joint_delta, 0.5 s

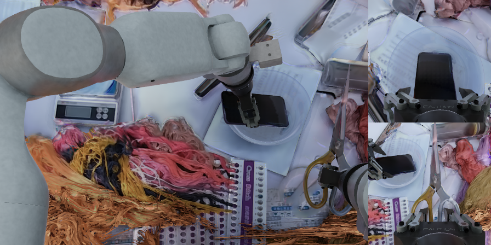R joints 48 22 -83 136 153 -11 73, 374 -213 193, 37 -4 -93, -14 -99 -1, 33. L joints 139 85 -73 -67 -92 29 24, 564 -71 53, 8 -31 -95, -97 -26 0, 97. Camera 116 27 942, 40 6 -91, 14 -99 0

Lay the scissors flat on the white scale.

R502496500497495472489467 L424454500432515505536461
